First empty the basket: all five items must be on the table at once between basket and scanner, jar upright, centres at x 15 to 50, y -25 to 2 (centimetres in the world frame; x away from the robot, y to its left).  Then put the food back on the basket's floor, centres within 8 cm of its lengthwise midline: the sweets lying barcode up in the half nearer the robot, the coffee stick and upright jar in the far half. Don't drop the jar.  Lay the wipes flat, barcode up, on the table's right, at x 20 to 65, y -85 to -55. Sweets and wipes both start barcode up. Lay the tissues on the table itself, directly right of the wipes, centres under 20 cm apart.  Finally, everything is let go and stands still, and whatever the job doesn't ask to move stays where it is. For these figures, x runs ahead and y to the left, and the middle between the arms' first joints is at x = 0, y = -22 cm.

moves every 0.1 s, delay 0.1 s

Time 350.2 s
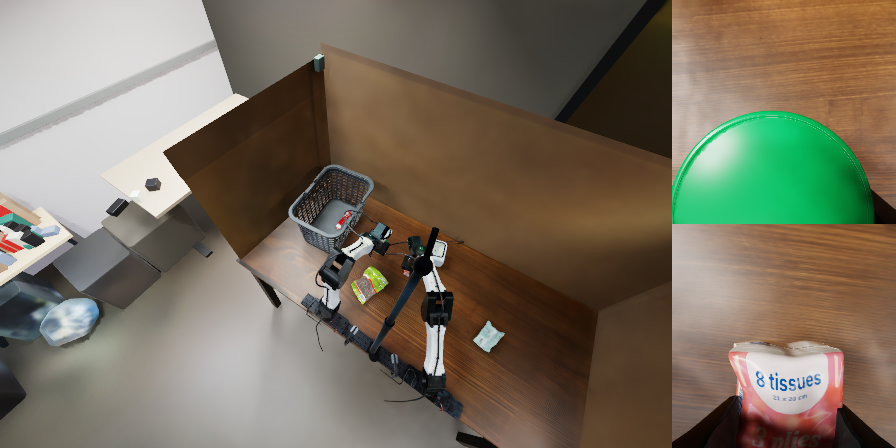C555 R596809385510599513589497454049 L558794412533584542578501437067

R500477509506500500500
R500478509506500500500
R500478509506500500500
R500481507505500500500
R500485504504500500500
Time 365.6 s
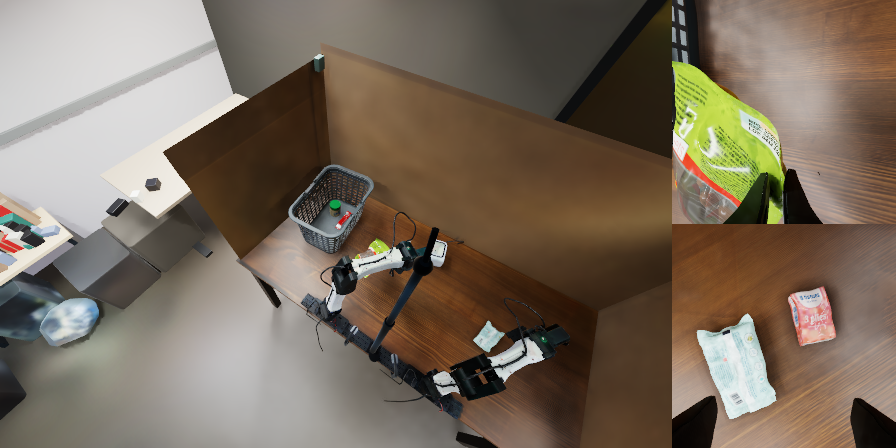C555 R681775292538591515536500407075 L560760381489582557569547445009

L481426550522515516492
L470436555518511516492
L461446557513507518492
L449461557505502517492
L446471557500500514492
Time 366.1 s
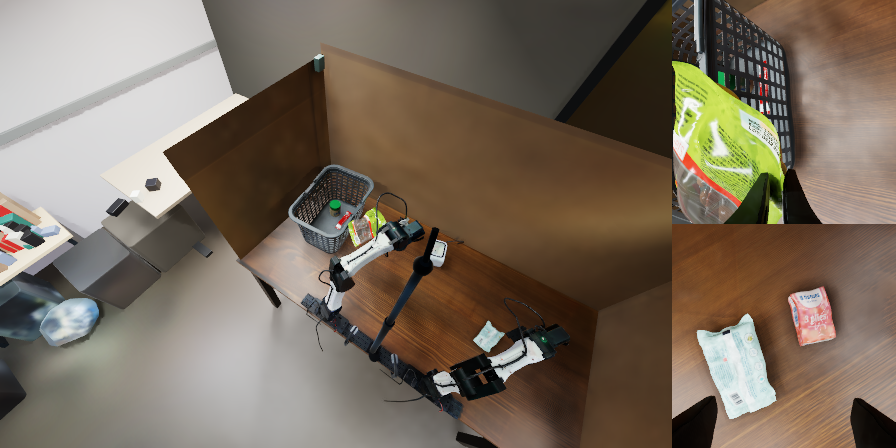C555 R681775292538591515536500407075 L546733402485568572560564452008

L445493557493497510492
L448510556487496506492
L454530554483495499492
L458541552481495492492
L463550550481494485492
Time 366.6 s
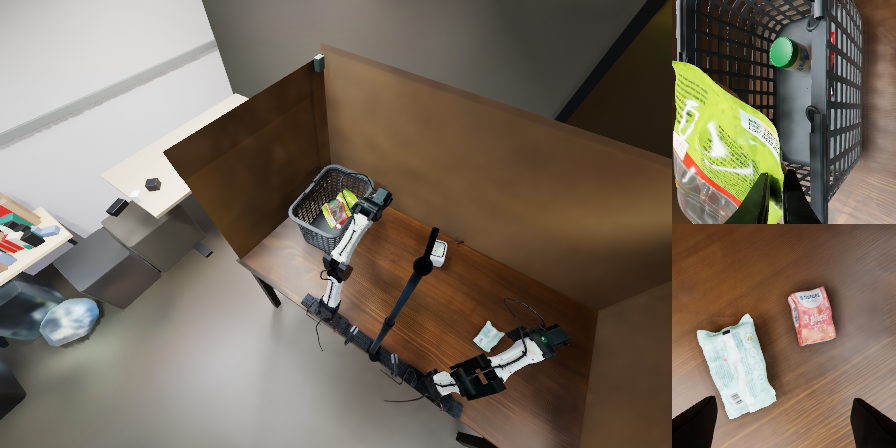C555 R681775292538591515536500407075 L517733424473575560568559457008

L467553550483493481492
L473561547483493478492
L477567545484492477492
L486574540485490477492
L492578536485488478492
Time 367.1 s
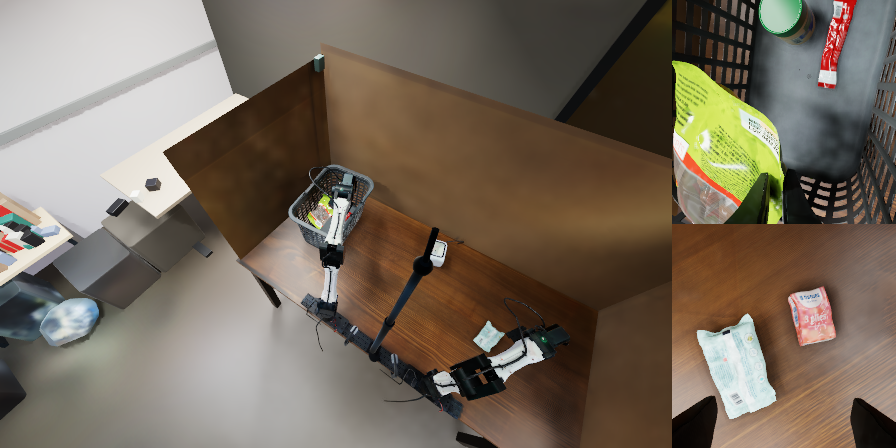C555 R681775292538591515536500407075 L498754442484591538588531464008

L503584528486486483492
L509590522486484488492
L512590513488484495492
L510592507488484500492
L507580502491488502492
